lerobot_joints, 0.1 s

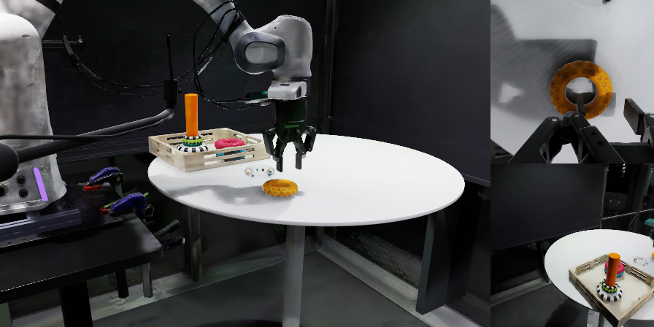R joints 0 31 -20 -116 14 142 69, 564 -204 65, 0 0 -100, 99 -11 0, 49. Camera -48 -1037 359, 49 83 -27, 86 -50 0
{"j1.pos": 0.0, "j2.pos": 31.2, "j3.pos": -20.1, "j4.pos": -115.6, "j5.pos": 13.9, "j6.pos": 142.1, "j7.pos": 68.6, "grip.pos": 56}

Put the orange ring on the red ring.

{"j1.pos": -1.6, "j2.pos": 36.7, "j3.pos": -18.4, "j4.pos": -113.0, "j5.pos": 15.4, "j6.pos": 145.0, "j7.pos": 67.9, "grip.pos": 55}
